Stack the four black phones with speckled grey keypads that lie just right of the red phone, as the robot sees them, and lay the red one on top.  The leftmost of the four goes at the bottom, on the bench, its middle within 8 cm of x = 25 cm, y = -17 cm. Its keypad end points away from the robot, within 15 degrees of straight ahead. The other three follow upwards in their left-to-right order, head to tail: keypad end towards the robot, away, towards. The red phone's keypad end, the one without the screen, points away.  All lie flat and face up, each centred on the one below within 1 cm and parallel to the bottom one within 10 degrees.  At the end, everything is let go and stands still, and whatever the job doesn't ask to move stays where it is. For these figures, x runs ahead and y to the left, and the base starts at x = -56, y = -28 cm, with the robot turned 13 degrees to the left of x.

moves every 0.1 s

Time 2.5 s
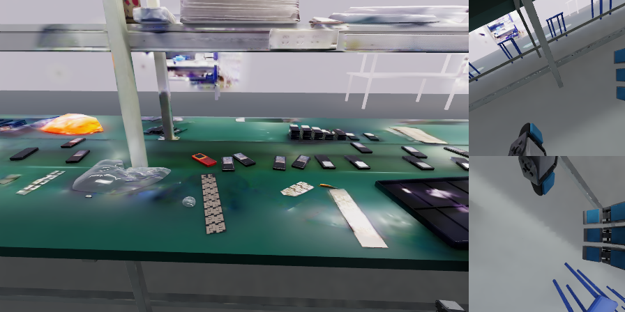C524 R629645312505598482401507508070e622637251 L379704297471538588596508528145e375639216 E500525

R500482500e499483500 L500482500e500482500
R500483500e500482500 L500482500e500482500
R500483500e500482500 L500482500e500482500
R500482500e499482500 L500482500e500482500
R500482500e499482500 L500482499e500482500
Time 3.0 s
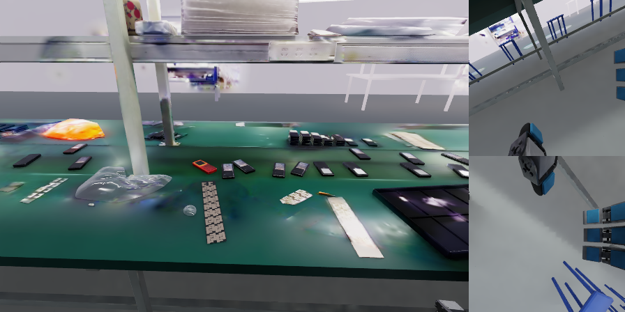C524 R625646314506598482400507506070e620638252 L375705293469538587595508530145e374640212 E500525

R500482499e500482500 L500482499e500482500
R500482499e500482500 L500483500e500482500
R500482500e499482500 L500483500e500482500
R500482500e499483500 L500482500e500482500
R500483500e499483500 L500482500e500482500
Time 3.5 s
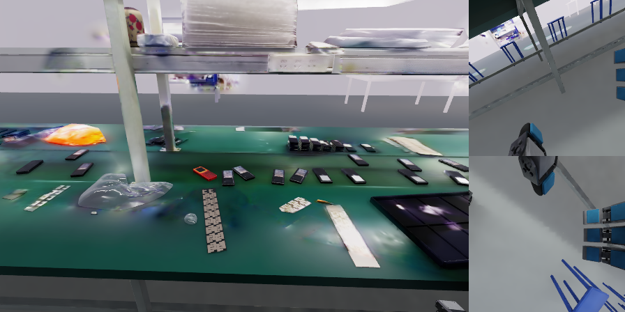C524 R628646310506598482400507507070e622638249 L378704292470538588595508530145e375640210 E500525

R500483500e500482500 L500482500e500482500
R500482500e500482500 L500482500e500482500
R500482500e499482500 L500482500e500482500
R500482500e499482500 L500482500e500482500
R500482500e500482500 L500482500e500482500
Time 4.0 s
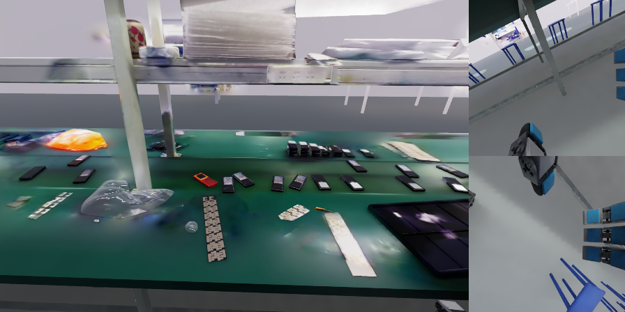C526 R628650311505598482401507508070e621642250 L378708295471538588595508529145e375644214 E500525

R500482500e500482500 L500483500e500482500
R500482500e499482500 L500483500e500482500
R500482500e499483500 L500482500e500482500
R500482500e500482500 L500482500e500482500
R500483500e500482500 L500482500e500482500
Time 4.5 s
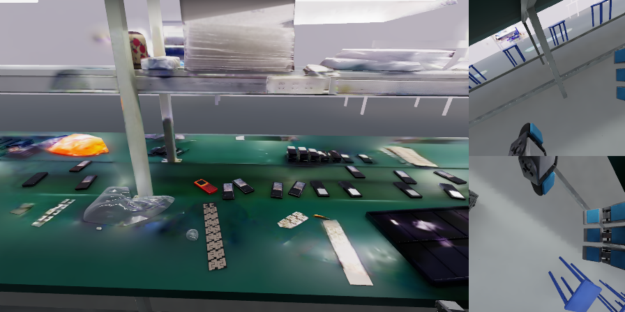C524 R627644310505598482400507507070e621636248 L377703292470538588595508529145e375638211 E500525

R500482500e500482500 L500482500e500482500
R500482500e499483500 L500483500e500483500
R500482500e499483500 L500482500e500482500
R500482500e500482500 L500482500e500482500
R500482500e500482500 L500482500e500482500
